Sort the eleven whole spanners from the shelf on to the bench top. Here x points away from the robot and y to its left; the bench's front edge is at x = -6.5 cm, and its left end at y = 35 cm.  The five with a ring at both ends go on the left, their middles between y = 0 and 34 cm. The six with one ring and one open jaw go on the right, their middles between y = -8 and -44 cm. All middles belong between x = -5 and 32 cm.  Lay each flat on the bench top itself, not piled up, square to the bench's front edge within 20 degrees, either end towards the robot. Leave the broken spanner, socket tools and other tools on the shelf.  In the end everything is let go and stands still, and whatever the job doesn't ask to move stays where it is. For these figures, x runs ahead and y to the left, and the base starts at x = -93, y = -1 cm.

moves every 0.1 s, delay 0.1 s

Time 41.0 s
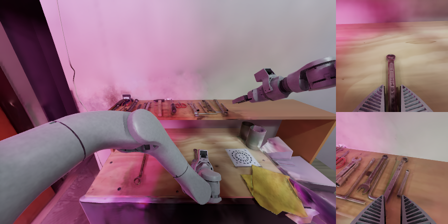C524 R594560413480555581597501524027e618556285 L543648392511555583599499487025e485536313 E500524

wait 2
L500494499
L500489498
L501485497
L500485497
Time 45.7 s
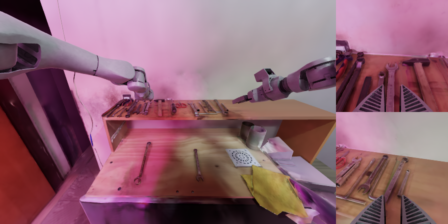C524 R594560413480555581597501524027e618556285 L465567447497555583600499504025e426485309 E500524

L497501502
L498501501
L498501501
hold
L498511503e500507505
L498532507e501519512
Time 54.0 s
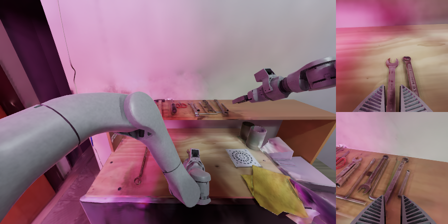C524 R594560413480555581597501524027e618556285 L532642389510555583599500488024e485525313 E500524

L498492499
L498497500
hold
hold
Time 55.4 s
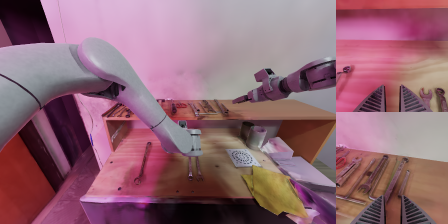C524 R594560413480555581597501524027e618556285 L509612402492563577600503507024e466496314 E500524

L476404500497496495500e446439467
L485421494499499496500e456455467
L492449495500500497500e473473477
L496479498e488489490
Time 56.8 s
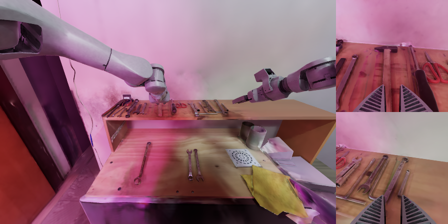C524 R594560413480555581597501524027e618556285 L483565434502556583600495501024e432478306 E500524

L420510534500498505500e475516504
L463508512e489508501
L490504503
L497501501
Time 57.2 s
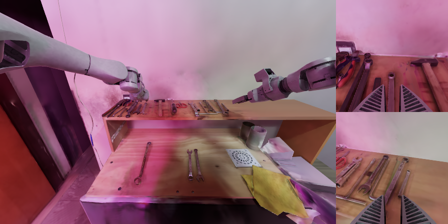C524 R594560413480555581597501524027e618556285 L459567448498555583600500502024e423483308 E500524

L498501501
L498501501
L498501501
hold
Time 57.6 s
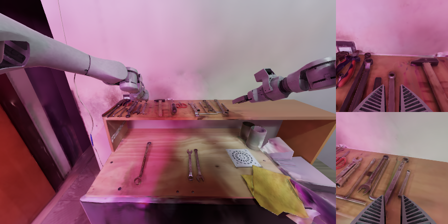C524 R594560413480555581597501524027e618556285 L458567448498555583600500502024e423484308 E500524

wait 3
L499512503e500507505
L499535508e501520514
L500542507e502523516
L502526502e501513509
L503507500
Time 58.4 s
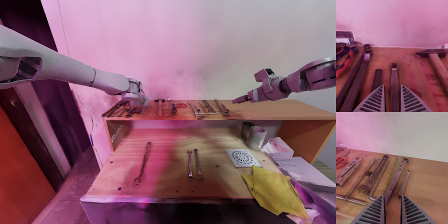C524 R594560413480555581597501524027e618556285 L457578450498555584600500503024e424490312 E500524

L502500500
L502500500
L502500500
L502500500
L502500500
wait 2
L502500500500500500493
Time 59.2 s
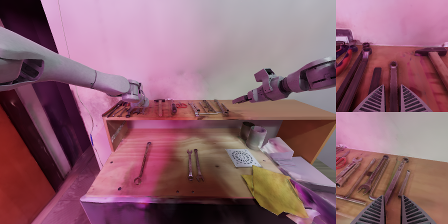C524 R594560413480555581597501524027e618556285 L458579450498555584600500503024e424491312 E500524

L503500500500500500493
L502500500500500500479
L500500500500500500483
L499500500500500499490
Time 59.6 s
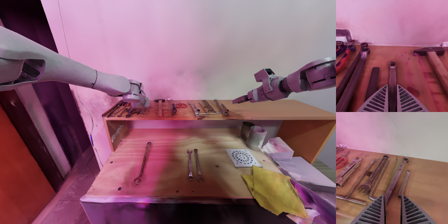C524 R594560413480555581597501524027e618556285 L459579450498555584600500502011e424491313 E500524

L499500500500500499490
L500500500500500500490
L500494499
L500488498
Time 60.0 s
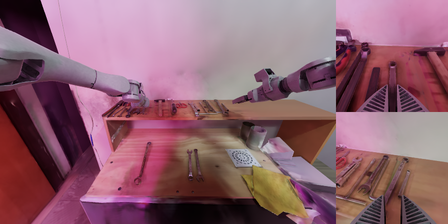C524 R594560413480555581597501524027e618556285 L458579450498555584600500502011e424490312 E500524

L500484498
L501483498
L500484497
L500484497
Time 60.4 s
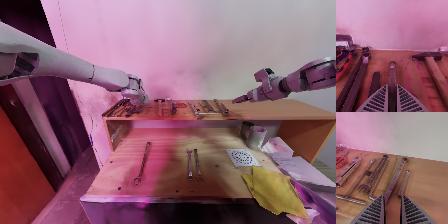C524 R594560413480555581597501524027e618556285 L458574450498555584600500502011e424488311 E500524

L500484497
L500484497
L500489498
L500495499
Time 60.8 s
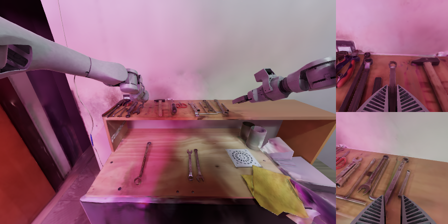C524 R594560413480555581597501524027e618556285 L458568449498555584600500502011e423485308 E500524

hold
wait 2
L510499497e501499500
L535498489500503499490e506496500
L567499475501507498490e512493500
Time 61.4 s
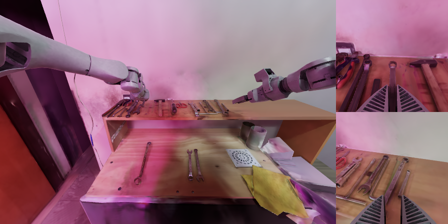C524 R594560413480555581597501524027e618556285 L462566447499555584600500502011e424484308 E500524

L593498459501510498490e517490499
L608498443500512498490e521489498
L609503426499513498490e524488498
L600509413498513499490e525488497
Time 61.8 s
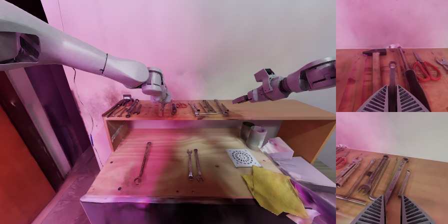C524 R594560413480555581597501524027e618556285 L499566427512554583599496488011e430480307 E500524

L585513407497512500490e525489496
L566515408497511501490e523491496
L547515418497509502490e520493496
L530514435498507502490e516495497
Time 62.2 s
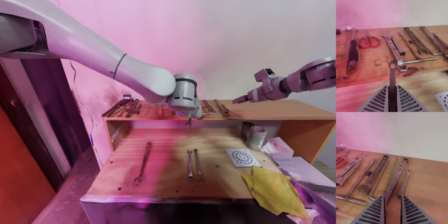C524 R594560413480555581597501524027e618556285 L530570390525558578596495472011e439476305 E500524

L515509461499504502490e510497498
L506504484e505499499
L502501497
hold
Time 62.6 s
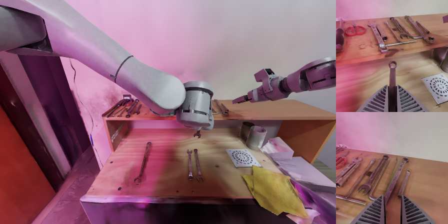C524 R594560413480555581597501524027e618556285 L536573376528559575595497468011e442475305 E500524

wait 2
L498514505498498499490e505506506
L491552518495493499490e521523520
L480598531492487500490e541548534
L472628533494485502490e557571537
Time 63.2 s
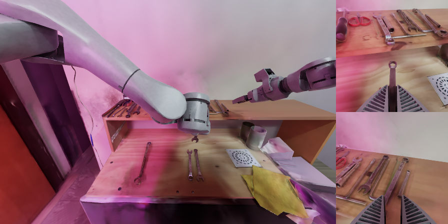C524 R594559413480555581597501524027e618556285 L532587381522562575597495475011e449482309 E500524

L469636528499486503490e564587530
L477622518504492503490e564594515
L494594508508498502490e556587500
L509562502510502501490e543571491
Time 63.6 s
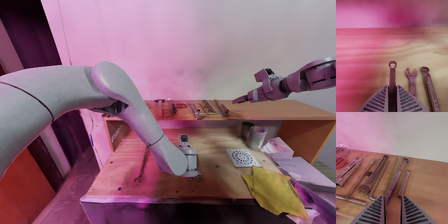C524 R594559413480555581597501524027e618556285 L519636395506561579600499493011e471512318 E500524

L515534497507504499490e527545490
L512514495502503499490e511518495
L504503499
hold
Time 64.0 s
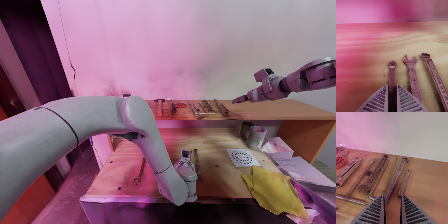C524 R594559413480555581597501524027e618556285 L522648394509555583599500490011e481529316 E500524

hold
hold
L501502501
L501503500
L500502500500500500514
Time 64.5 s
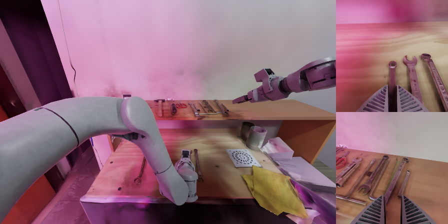C524 R594559413480555581597501524027e618556285 L522649394508555583600500490011e481529316 E500524

L500501500500500500512
L500500500501500500510
hold
hold
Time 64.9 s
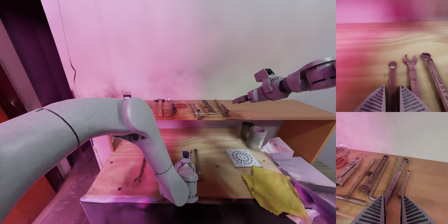C524 R594559413480555581597501524027e618556285 L522649394508555583600500490021e482530315 E500524

hold
L500494500
L500488498
L500484497e494486503
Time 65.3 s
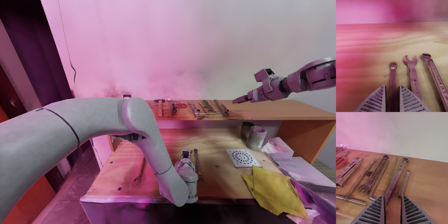C524 R594559413480555581597501524027e618556285 L522648394508555583600500490021e482529315 E500524

L500484497e494485503
L498485497
L500486497
L499491499
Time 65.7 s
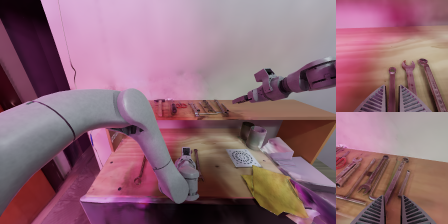C524 R594559413480555581597501524027e618556285 L522642393508555583599500490021e480524316 E500524

L499497499
hold
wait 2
L492496504499499501500e495493502
L471483517499497504500e484479506
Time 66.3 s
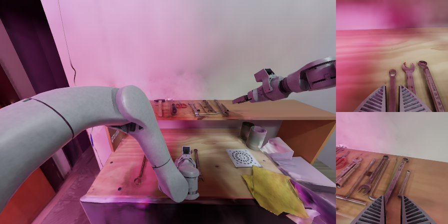C524 R594559413480555581597501524027e618556285 L521640393508555583600500490021e479521316 E500524

L443466531499494507500e469461508
L421448537499491509500e455444505
L409431534498489509500e444431497
L410419523497489507500e436424484
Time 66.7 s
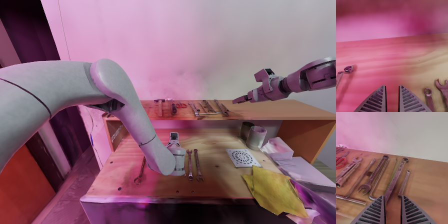C524 R594560413480555581597501524027e618556285 L497626404495557582599511498021e466506317 E500524

L419414509497490503500e431424470
L436416494497493500500e431432458
L454424484497496498500e436444451
L470435479498498497500e445458451
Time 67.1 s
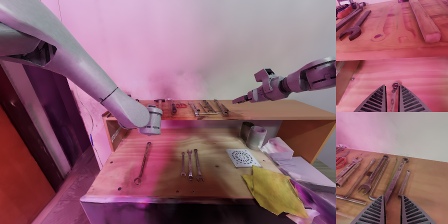C524 R594560413480555581597501524027e618556285 L468595405483561578598516509021e441479307 E500524

L482451480499500497500e458473459
L492470487e474485473
L497487494e489494488
L499497498
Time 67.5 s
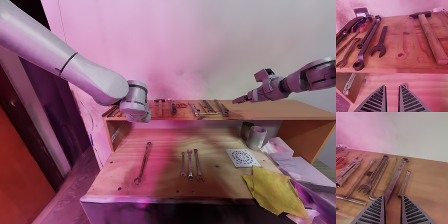C524 R594560413480555581597501524027e618556285 L461578399485562577599514509021e425468294 E500524

hold
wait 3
L501497506500501498500e495501499
L500487525503504495500e482506497
L491473547507507493500e467512495
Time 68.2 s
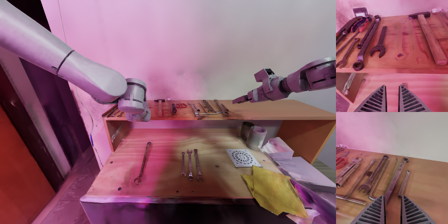C524 R594560413480555581597501524027e618556285 L462578399486563576599513508021e424468293 E500524

L472468557508507492500e455519491
L450472555507506493500e450525488
L431484545504504495500e450529485
L422498530501501497500e456530484
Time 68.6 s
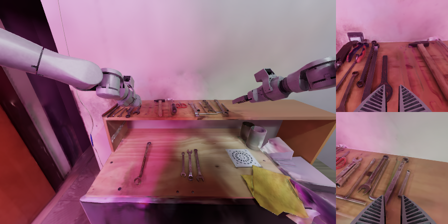C524 R594560413480555581597501524027e618556285 L454566420501555583600503496021e408475290 E500524

L426510515e466526486
L449514505e479518491
L478506502e491508496
L493501501
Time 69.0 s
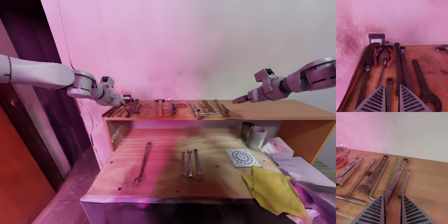C524 R594560413480555581597501524027e618556285 L428567429504554584600500495021e394485285 E500524

L497501501
L498500501
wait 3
L499513503e501504506
L498536508e502514518
L499543508499500499500e502517520
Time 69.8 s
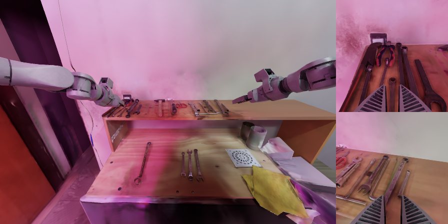C524 R594560413480555581597501524027e618556285 L426570430504554584600500495021e394486286 E500524

L500527503e502510512
L501507501
hold
hold
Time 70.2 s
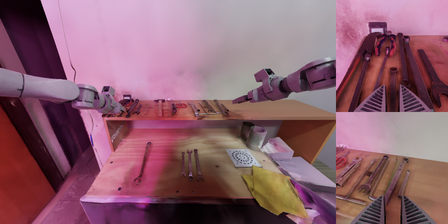C524 R594560413480555581597501524027e618556285 L426579432504555584600499495021e394490291 E500524

hold
L501500501500500500494
L501501500500500500494
L501500500500500500482
L501500500500500500485
L501500500500500500492
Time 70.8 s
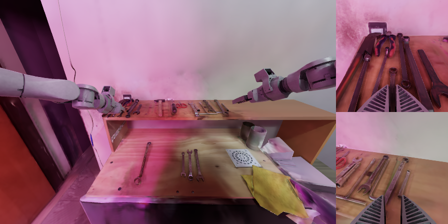C524 R594560413480555581597501524027e618556285 L426579432504555584600499495009e395490291 E500524

L500500500500500500492
L500500500500500500492
L500494499
L500489498
L500485497
L501484497
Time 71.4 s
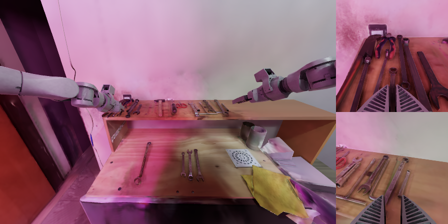C524 R594560413480555581597501524027e618556285 L426576431504555584600500495009e394489290 E500524

L501484497
L500484497
L500483497
L501483498
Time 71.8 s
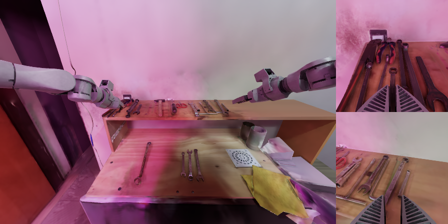C524 R594560413480555581597501524027e618556285 L426571430504555584600500495009e394487287 E500524

L501489499
L501495499
L500498499
hold
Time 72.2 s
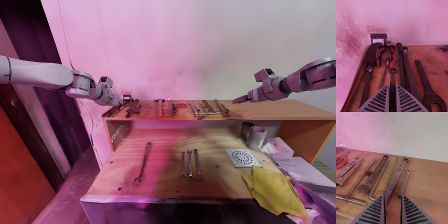C524 R594560413480555581597501524027e618556285 L426567430504555584600500495009e394485286 E500524

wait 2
L515494500e505496503
L554482499502502499492e516487509
L601475491504505498492e531478517
L633484470502506498492e545473522
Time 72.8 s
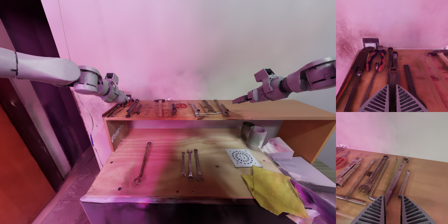C524 R594560413480555581597501524027e618556285 L435563430505554584600498495009e396483286 E500524

L639507442496506499492e555473523
L623534418491505502492e559478522
L591548407489503506492e557484519
L557550414489502507492e548490514
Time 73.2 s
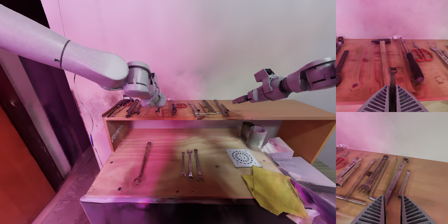C524 R595560413480555581597501524027e618556285 L491565402511558581599496490009e418472294 E500524

L528535443492501506492e531496508
L509516477497501503492e513499504
L502505495
hold
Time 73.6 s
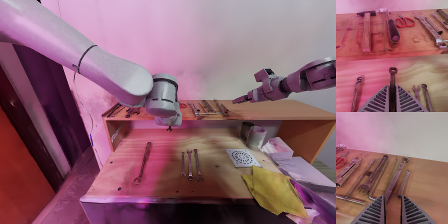C524 R594560413480555581597501524027e618556285 L501576383508566575599501489009e430470297 E500524

hold
hold
L501507504500499500492e505503505
L498527511499496500492e516512517
L494552521498494500492e529525531
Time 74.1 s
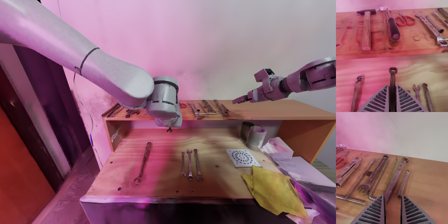C524 R594560413480555581597501524027e618556285 L501579384507566575599501490009e432472300 E500524

L493575525498493500492e541540541
L494590524500493501492e551555544
L499598519502495502492e557568541
L508597510504499502492e559577531
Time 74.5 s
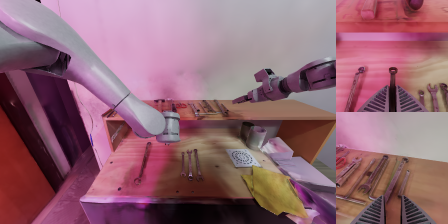C524 R594559413480555581597501524027e618556285 L497604393499566575600502500009e446484312 E500524

L520587501506503501492e557579519
L531573492507506499492e551576507
L538557487507508497492e543566497
L537541484505508497492e533550493
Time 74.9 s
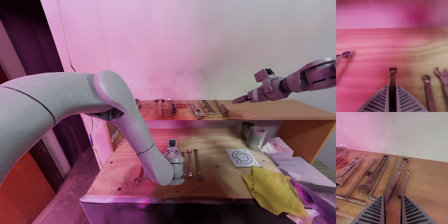C524 R594559413480555581597501524027e618556285 L503640396500558581600503498009e469517320 E500524

L528523488503505497492e520530493
L514510494501502498492e508513497
L504503499
hold
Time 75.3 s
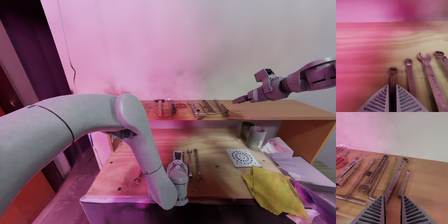C524 R594559413480555581597501524027e618556285 L512649392507555583600500492009e477529318 E500524

hold
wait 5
L500500500500500500517
L500500500500500500517
L500500500500500500514
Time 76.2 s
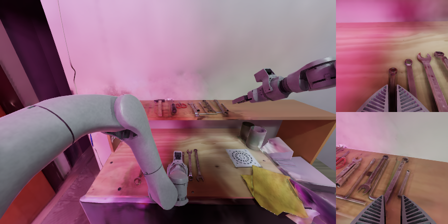C524 R594559413480555581597501524027e618556285 L512649392507555583600500492017e477529318 E500524

hold
hold
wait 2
L500495499
L500489497
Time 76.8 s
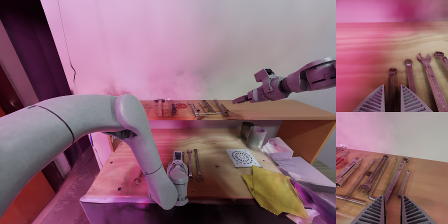C524 R594559413480555581597501524027e618556285 L512648392507555583600500492024e477528318 E500524

L500485496
L499484497
L499484497
L499485497
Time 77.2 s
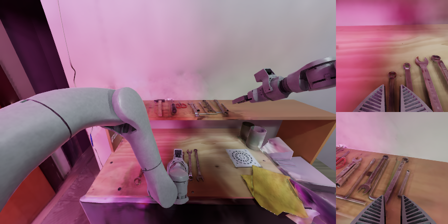C524 R594559413480555581597501524027e618556285 L512643391507555583600500491024e477524318 E500524

L499491499
L498496500
hold
hold
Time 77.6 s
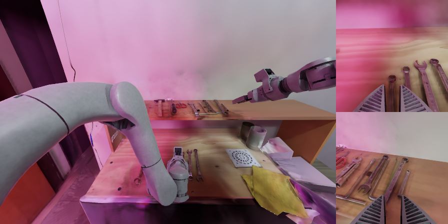C524 R594559413480555581597501524027e618556285 L512640390507555583600500491024e476521318 E500524

hold
Le498498501
L496502499497498500500e492496503
L494504498494497500500e483492507
L489504498492496499500e473490509
L487502498490496498500e464487510
